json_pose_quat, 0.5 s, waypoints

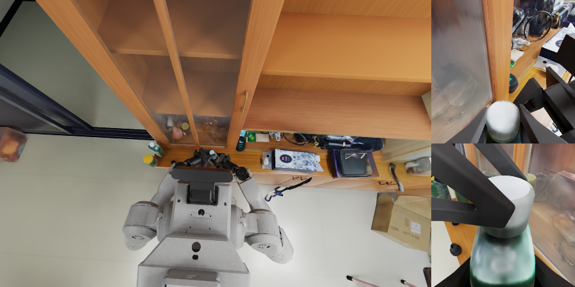R 365 -15 168, 51 81 -29, 85 -53 0, 47. L 369 -2 234, 58 -75 -32, -79 -61 0, 29. Camera 51 -44 1274, 34 2 -94, 6 -100 0
{"right": {"position": [0.365, -0.015, 0.168], "rotation": [0.286, -0.704, -0.388, -0.521], "gripper": 0.047}, "left": {"position": [0.369, -0.002, 0.234], "rotation": [0.259, 0.728, -0.360, 0.523], "gripper": 0.029}}

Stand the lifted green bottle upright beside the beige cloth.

{"right": {"position": [0.365, -0.016, 0.166], "rotation": [0.282, -0.706, -0.391, -0.519], "gripper": 0.005}, "left": {"position": [0.368, -0.002, 0.235], "rotation": [0.260, 0.727, -0.360, 0.524], "gripper": 0.049}}
